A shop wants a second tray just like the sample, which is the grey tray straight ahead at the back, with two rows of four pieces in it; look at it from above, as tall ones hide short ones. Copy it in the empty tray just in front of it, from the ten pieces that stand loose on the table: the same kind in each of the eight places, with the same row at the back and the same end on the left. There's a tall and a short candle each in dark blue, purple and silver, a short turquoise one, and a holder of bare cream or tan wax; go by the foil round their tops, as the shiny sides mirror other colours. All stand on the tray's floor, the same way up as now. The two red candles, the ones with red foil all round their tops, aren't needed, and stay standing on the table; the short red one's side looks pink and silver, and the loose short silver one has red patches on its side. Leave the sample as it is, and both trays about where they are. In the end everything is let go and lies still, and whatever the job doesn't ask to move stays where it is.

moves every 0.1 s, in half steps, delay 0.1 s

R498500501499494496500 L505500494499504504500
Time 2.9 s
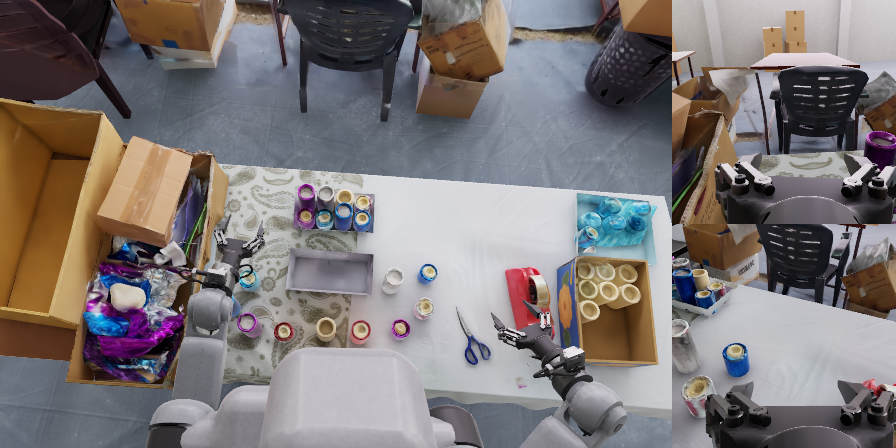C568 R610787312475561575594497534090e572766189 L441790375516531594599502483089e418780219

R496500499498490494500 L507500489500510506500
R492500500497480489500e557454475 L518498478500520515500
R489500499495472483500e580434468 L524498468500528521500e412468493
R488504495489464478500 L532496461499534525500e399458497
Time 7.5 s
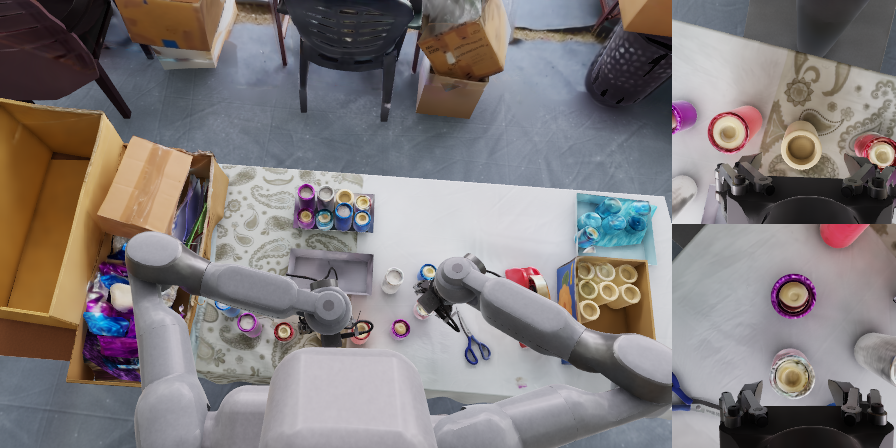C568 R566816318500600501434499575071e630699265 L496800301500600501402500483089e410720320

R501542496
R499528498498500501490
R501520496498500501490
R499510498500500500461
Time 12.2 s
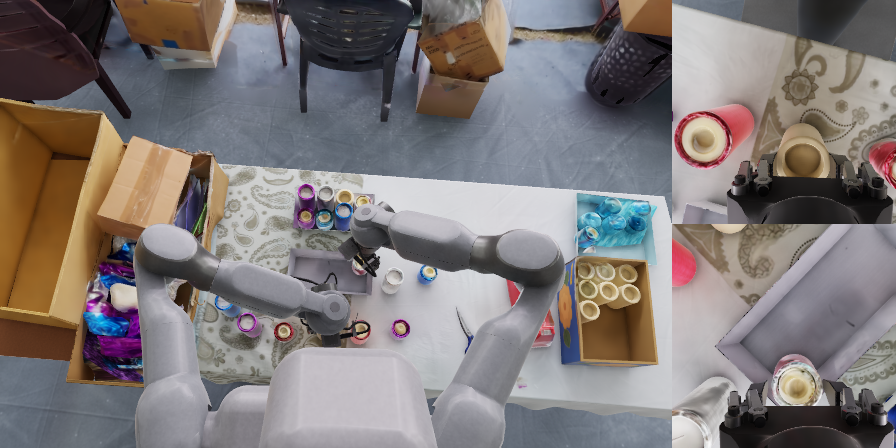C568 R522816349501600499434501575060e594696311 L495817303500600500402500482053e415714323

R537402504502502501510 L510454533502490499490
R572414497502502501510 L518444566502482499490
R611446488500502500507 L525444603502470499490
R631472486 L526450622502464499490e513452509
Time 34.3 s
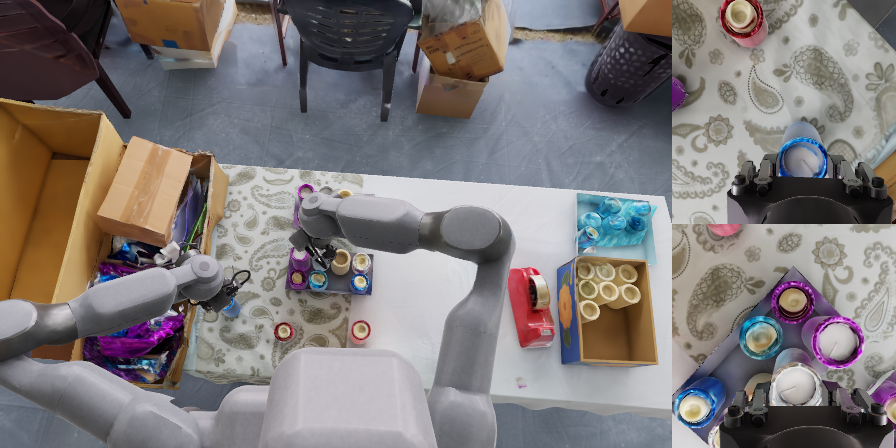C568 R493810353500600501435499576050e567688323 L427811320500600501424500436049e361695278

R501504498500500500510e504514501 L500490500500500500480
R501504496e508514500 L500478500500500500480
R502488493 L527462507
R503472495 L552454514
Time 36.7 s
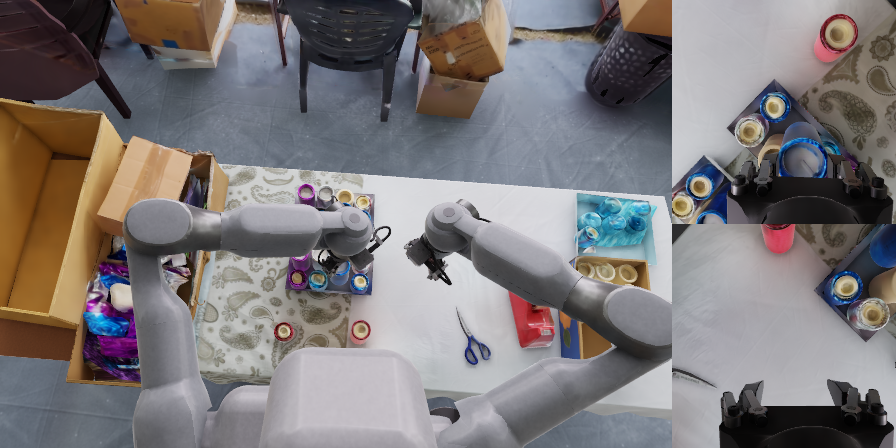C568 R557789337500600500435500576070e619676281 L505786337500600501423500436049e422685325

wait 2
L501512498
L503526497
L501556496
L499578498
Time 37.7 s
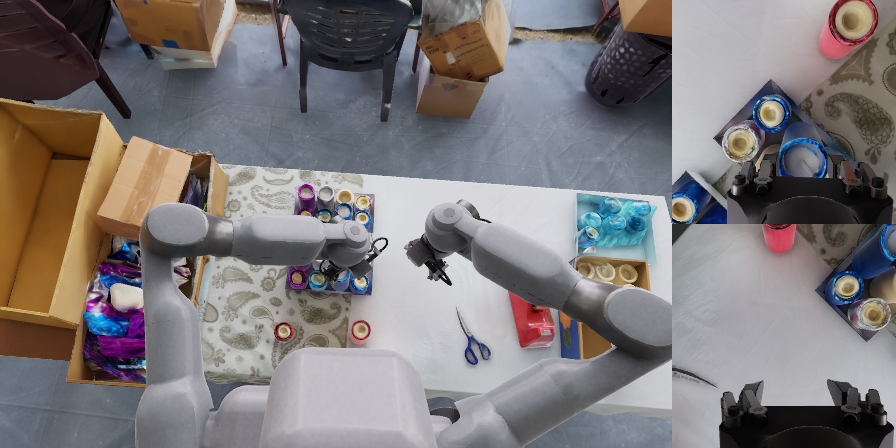C568 R557789337500600500435500576070e619677281 L505806336500600501423500436049e425696327

L499530502
L498520501
L498510501500500500514
L498506501500500500513e496518499
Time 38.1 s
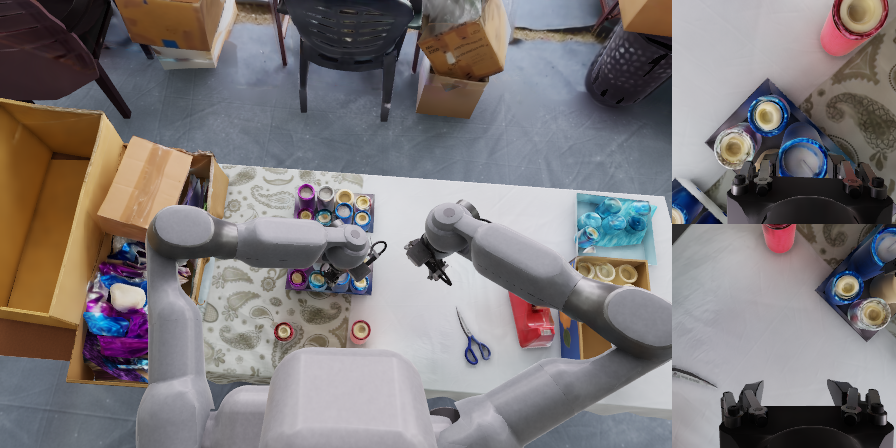C568 R557789337500600500435500576070e619677281 L505810337500600501424500436050e426700327

L498504501500500500510e496516499
L499502498
L500488500
L498476501
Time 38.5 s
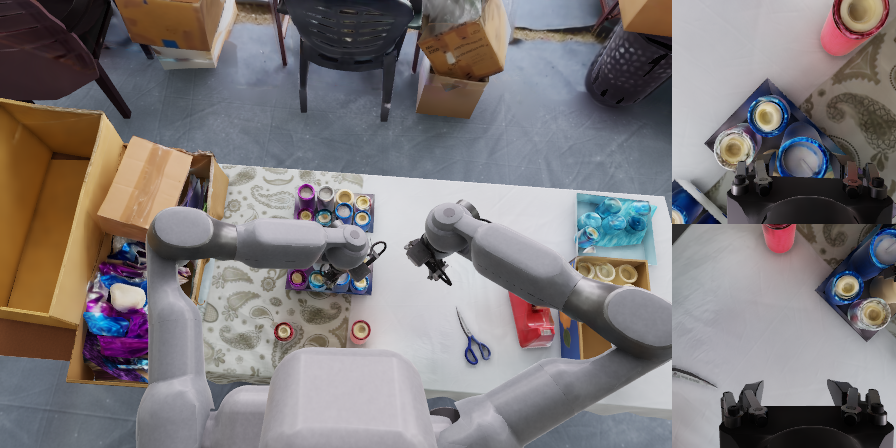C568 R557789337500600500435500576070e619677281 L505810337500600500423500436060e425700327

L499454502
L498438501
L478438496502500499510
L457446490500500500510
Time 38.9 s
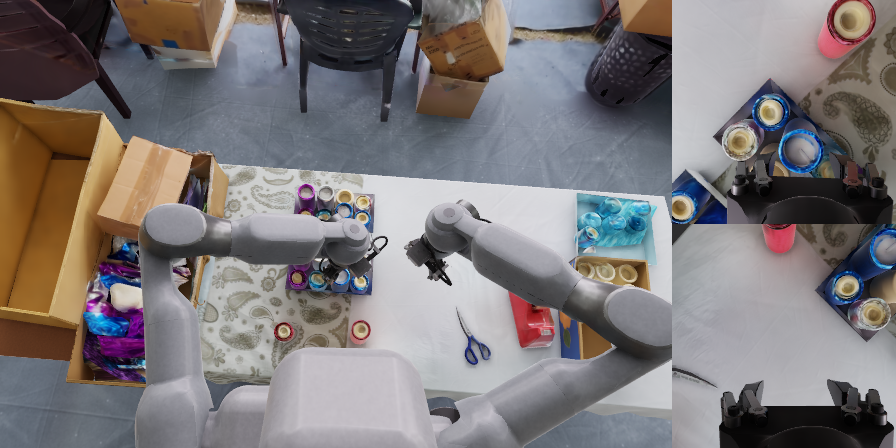C568 R557789337500600500435500576070e619677281 L504799337500600501424501436063e420694325

L425456479498500501507
L405458474
L402468473
L415476473
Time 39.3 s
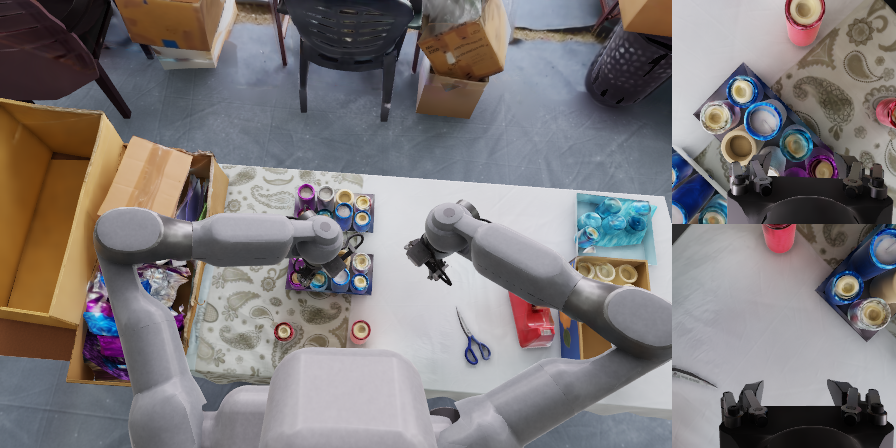C568 R557789337500600500435500576070e619677281 L486791333500600500424500435070e406688320

L440488480
L462494486
L483498493e491482492
L493500498e501484498
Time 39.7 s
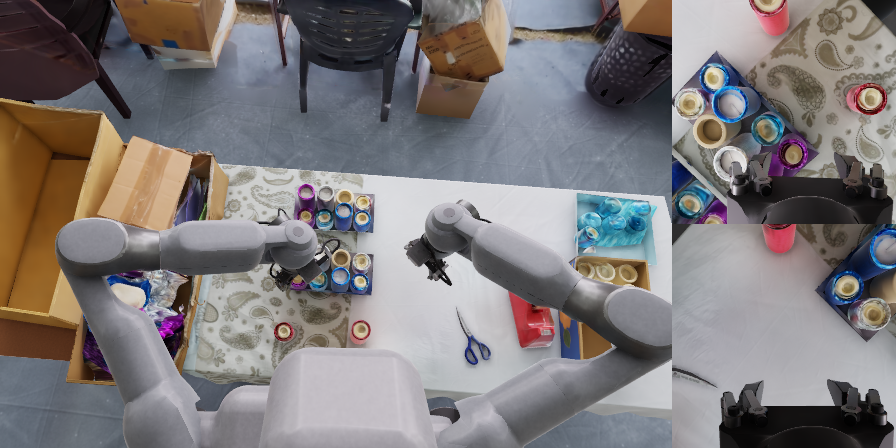C568 R557789337500600500435500576070e619677281 L477789330501600500424500435070e396685315

hold
hold
hold
hold
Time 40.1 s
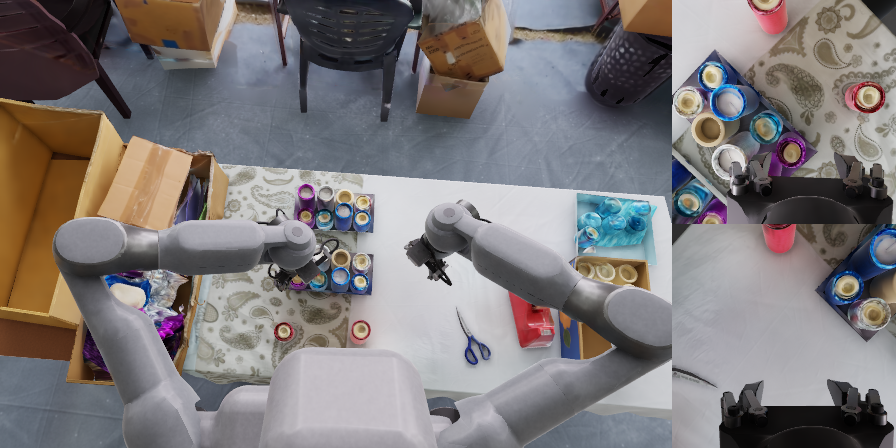C568 R557789337500600500435500576070e619677281 L477789330500600500424500435070e396684315

hold
hold
hold
hold
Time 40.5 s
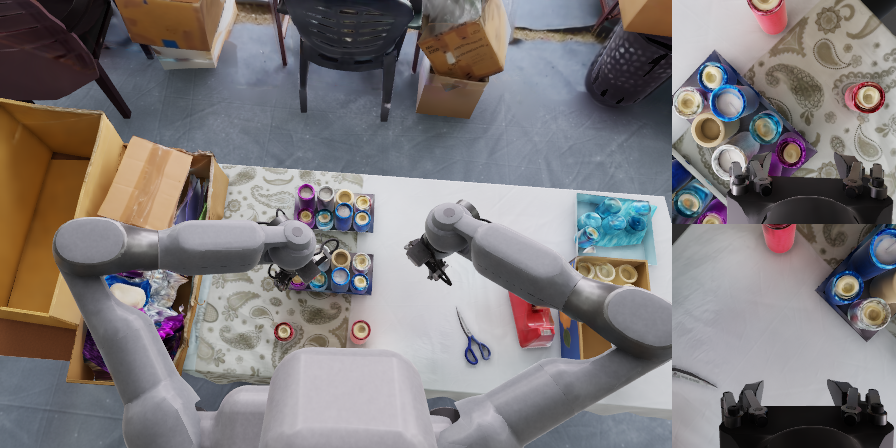C568 R557789337500600500435500576070e619677281 L477789330500600500424500435070e396684315

hold
hold
hold
hold
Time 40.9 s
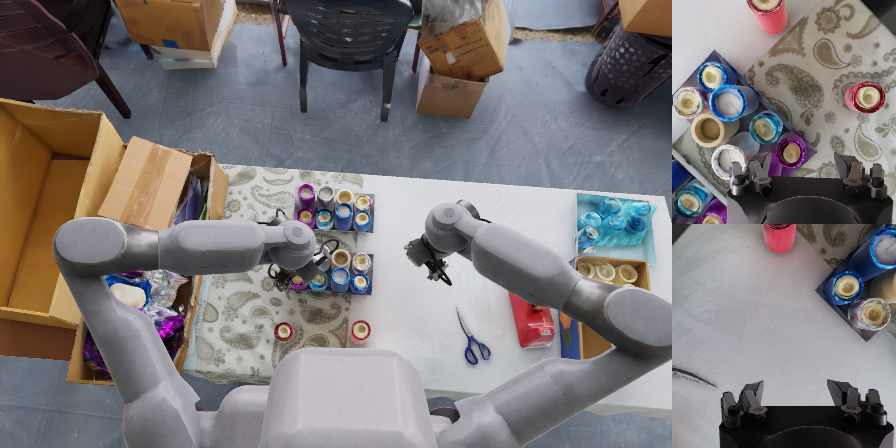C568 R557789337500600500435500576070e619677281 L477789330500600500424500435070e396684315

hold
hold
hold
hold
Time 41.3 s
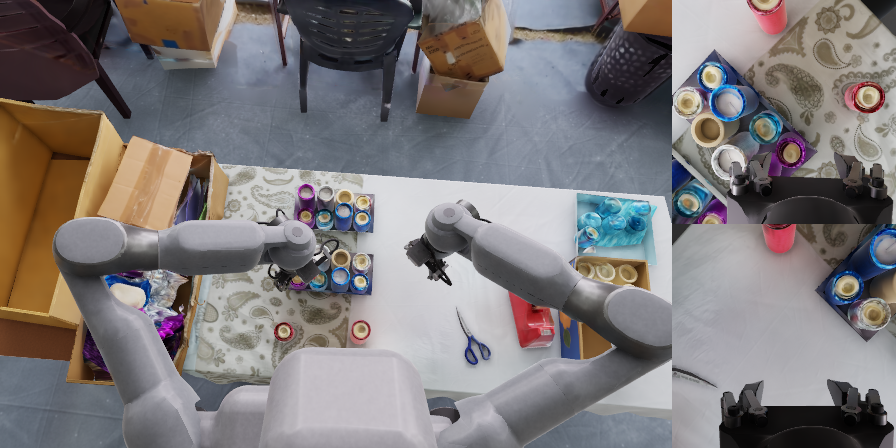C568 R557789337500600500435500576070e619677281 L477789330500600500424500435070e396684315

done
